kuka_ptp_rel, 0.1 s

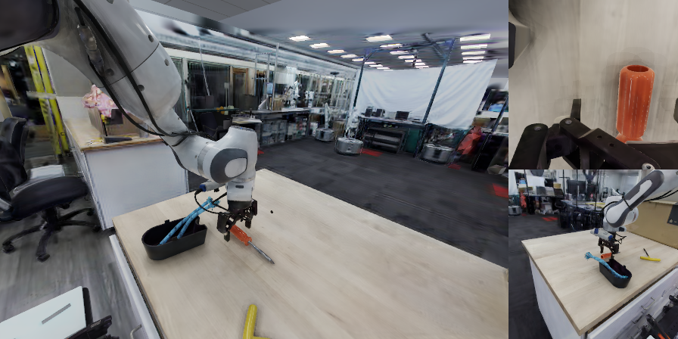R joints -2 25 8 -116 -5 138 94, 592 62 21, -2 0 -100, 100 7 -2, 88. Camera 266 -346 463, 63 68 -38, 74 -67 5

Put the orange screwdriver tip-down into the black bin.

PTP_REL {A1 0.01, A2 0.02, A3 -0.04, A4 0.03, A5 0.02, A6 -0.01, A7 -0.05}
